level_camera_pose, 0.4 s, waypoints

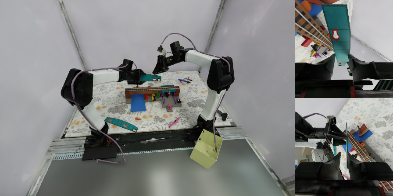R 49 447 732, -88 44 16, 41 56 72, 23. L -28 500 741, 43 57 70, 2 -79 62, 49. Camera 707, 0 69 73, 100 0 0
R512612433412544516541556572023 L493625435543557570502421562049

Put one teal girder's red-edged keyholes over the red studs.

R507616437413545518543554572023 L493624436543555571502421561006
